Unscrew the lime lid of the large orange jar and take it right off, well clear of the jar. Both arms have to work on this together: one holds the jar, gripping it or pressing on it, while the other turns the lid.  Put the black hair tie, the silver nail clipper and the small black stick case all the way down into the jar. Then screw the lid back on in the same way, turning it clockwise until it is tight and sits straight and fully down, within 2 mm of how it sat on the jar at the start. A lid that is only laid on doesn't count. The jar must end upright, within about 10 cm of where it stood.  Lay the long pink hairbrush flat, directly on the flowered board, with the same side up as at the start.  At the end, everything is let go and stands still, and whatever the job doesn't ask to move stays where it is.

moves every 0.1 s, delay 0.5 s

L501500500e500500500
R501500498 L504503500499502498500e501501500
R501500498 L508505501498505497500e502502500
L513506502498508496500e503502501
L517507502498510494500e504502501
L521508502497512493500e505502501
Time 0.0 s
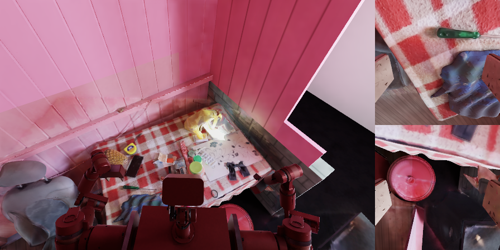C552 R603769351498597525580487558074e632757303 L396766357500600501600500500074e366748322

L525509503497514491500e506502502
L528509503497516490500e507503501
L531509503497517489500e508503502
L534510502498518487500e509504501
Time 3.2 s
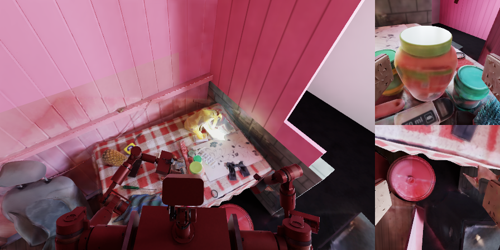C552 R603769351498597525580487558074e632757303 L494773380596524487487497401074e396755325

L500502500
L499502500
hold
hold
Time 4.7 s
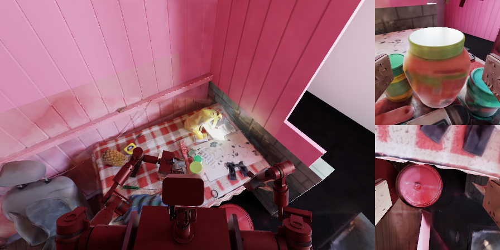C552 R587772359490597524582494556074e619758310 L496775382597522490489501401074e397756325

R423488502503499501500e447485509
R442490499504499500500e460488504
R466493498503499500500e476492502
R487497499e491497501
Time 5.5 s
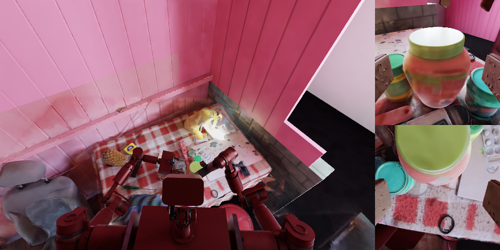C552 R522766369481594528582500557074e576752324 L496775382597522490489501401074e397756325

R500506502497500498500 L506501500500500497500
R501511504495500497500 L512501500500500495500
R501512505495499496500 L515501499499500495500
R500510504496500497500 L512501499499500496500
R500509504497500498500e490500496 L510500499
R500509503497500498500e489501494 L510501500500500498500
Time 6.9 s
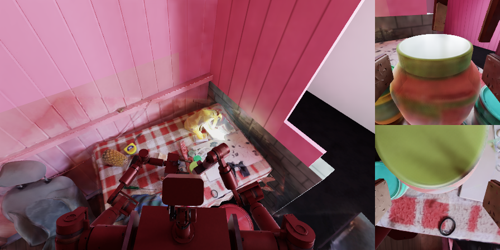C552 R522775373488598517583500556074e571750324 L506777381599512489489501401074e406756325

L501502500e496497503
L500504500
L500504500
L500504500
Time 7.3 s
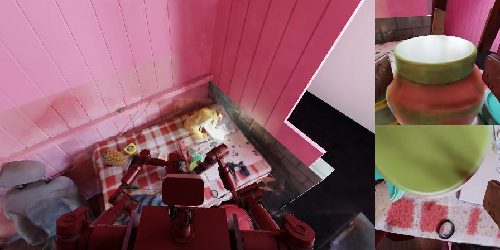C552 R522777373489598517582499557074e570751323 L508777381599511489489501401074e407755325

L500504500
L500503500
L500502500
Re495500497 L499502500
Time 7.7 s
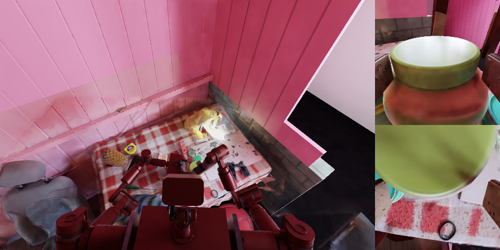C552 R522777373489598518582499557074e570752322 L509777381599510489489501401074e407754326

Re494500497 L500502500
L500503500
L500503500
L500503500e497497503
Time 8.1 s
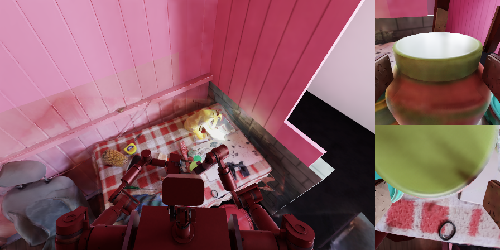C552 R522778373489598518582499557074e569752322 L508778381599510490489501401074e408754326

L500504500e497496504
L500504500
L499504500
L499504500
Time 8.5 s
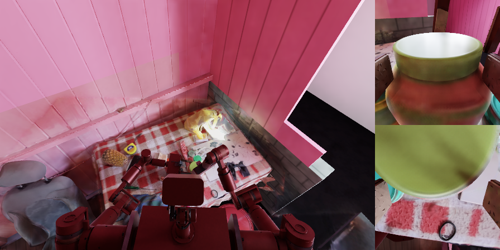C552 R522778373489598518582499557074e569752321 L508778382599509490489501401074e408754327

L500505500
L500504500
L499503500500500501492
L499504500500500501492
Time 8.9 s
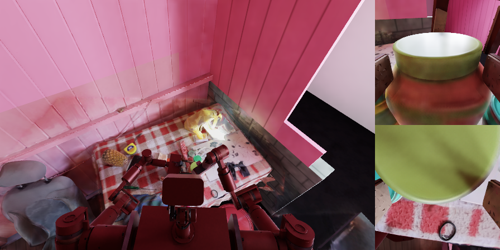C552 R522778374489598518582499557074e568752321 L509778381599508489489501401074e408753327

L499504500500500501492
L499503500
L499503500
L499503500
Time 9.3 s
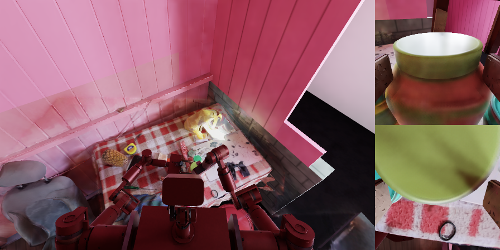C552 R522778374489598518582499557074e568752321 L510778381599508489489501401074e408753328

L500504500
L500504500
L499503500
L499503500
L500503500
L499503500
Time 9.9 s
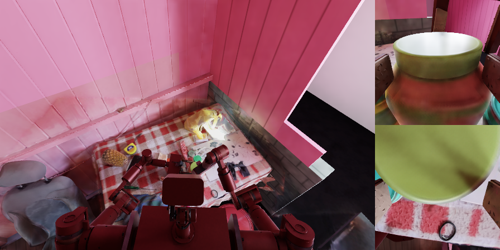C552 R522778374489598518582499557074e568752321 L509778381599508489489501401073e408753328

L499504500
L500504500
L499503500
L499503500500500501504
L499503500500500501490
L499503500
R497500503 L499503500501500501504
R493500506 L500504500
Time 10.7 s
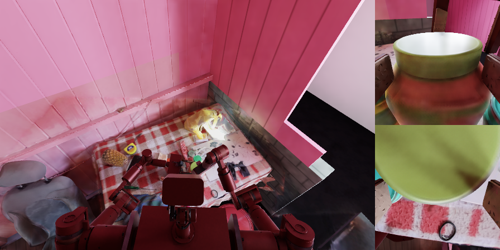C552 R522778374489598518582499557074e568752321 L509778381599508489489501401073e408753328

R495501504 L500504500
L499503500
R500500500500500500485 L499503500
R500500500500500500485 L499504499
R500500500499500500487 L499504500
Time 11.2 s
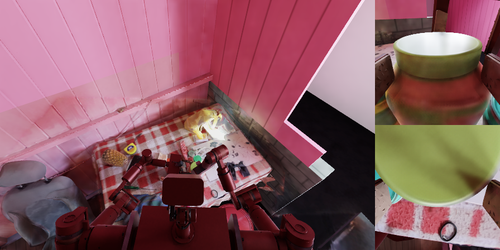C552 R521778374489598517582500557074e568752321 L509778381599508489489501401072e408753328

R500500500500500500487 L500503500
R500500500500500500487 L500503500
R501500501500493500490 L499503500
R502500502500485500490 L499503500
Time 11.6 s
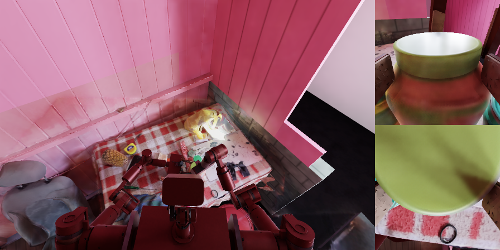C552 R521778375489598517583499556073e567751322 L509778381599508489489501401072e408753328

R503500503500482500490 L499504500
R503500503500482500490 L499503500
R503500503500483500490 L499503500
R503500503500483500490 L500504500
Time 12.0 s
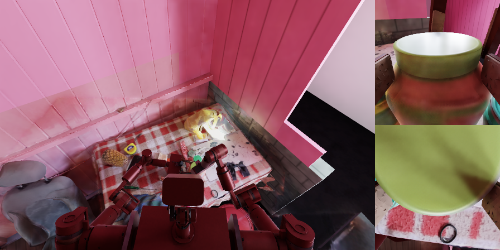C552 R521778375488598516581500559073e568751322 L510778381599508489489501401072e408753328

R502500503500483500490e501497503 L500503499
R502499504500483500490e499496503 L499503500
R501499504499483500490 L499504500
R501500504499483500490 L499503500
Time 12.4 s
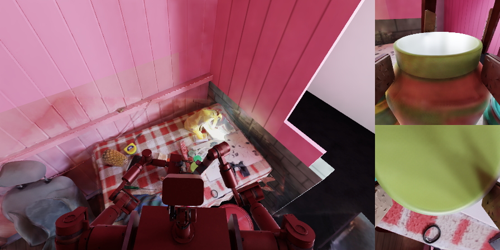C552 R522778376484598513562500578072e572750325 L509778381599508489489501401072e408753328

R501500504500483500490 L499503500
R501500503500483500490 L500504500
R501500504500483500490e498495503 L500504500
R500500504500483500490e495495503 L499503500
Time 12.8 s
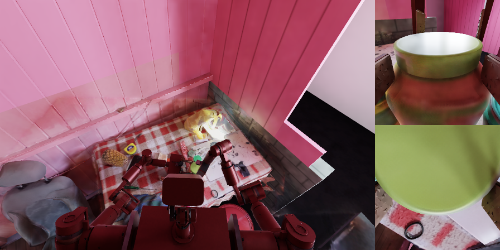C552 R523778378482598508540500592072e573748327 L509778381599508489489501401072e408753328

R499500502500491501490 L499503500
L499503500
R500500499500500500514 L500504500
L500504500
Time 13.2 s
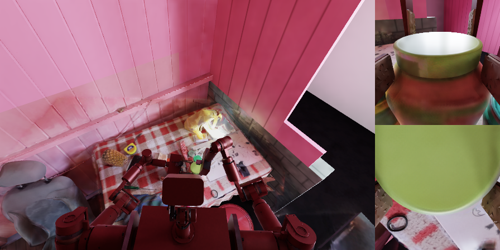C552 R524778380481598503514499599072e575746330 L509778381599508489489501401072e408753328

L499503500
L499503500
L499503500
L499504500
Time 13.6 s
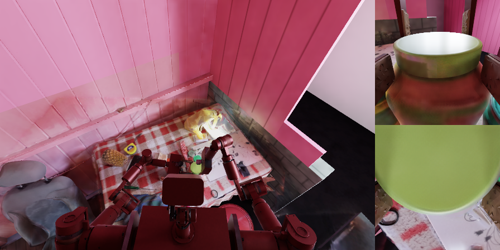C552 R524778380480598502507500600073e574745330 L509778381599508489489501401071e408753328

R501500500 L499504500
R503500500 L500503500
R507500500 L500503500
R510500500 L499503500
